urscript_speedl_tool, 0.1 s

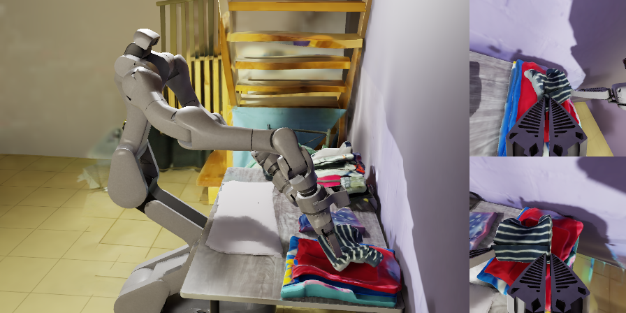R 306 772 1283, 42 90 13, 19 6 -98, 9. L 290 772 1440, 53 54 -65, -32 -58 -75, 8. Base. Camera 892, 0 34 94, 100 0 0

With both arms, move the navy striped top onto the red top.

speedl(in_tool([-0.033, -0.009, 0.016, 0.01, -0.04, -0.01]), a=5) # right
rq_move(255) # right
speedl(in_tool([-0.034, -0.004, 0.002, -0.03, -0.04, -0.03]), a=5) # left
rq_move(255) # left
set_base([0.000, 0.000, 0.00])
